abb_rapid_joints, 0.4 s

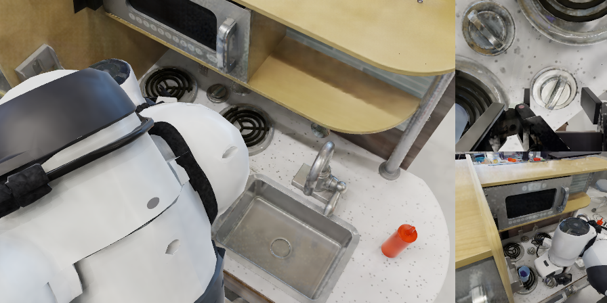R joints -40 68 41 -117 -87 143 -72, 483 108 21, 0 0 -100, -68 -73 0, 58. Camera 222 -305 911, 41 30 -86, 59 -81 0
MoveAbsJ [-39.6,68.4,40.9,-116.8,-86.6,142.6,-72.5], vmax, fine, tool0;
g_MoveTo 58.0;

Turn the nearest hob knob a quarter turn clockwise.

MoveAbsJ [-39.6,68.8,40.9,-116.5,-86.8,142.7,-72.4], vmax, fine, tool0;
g_MoveTo 54.5;
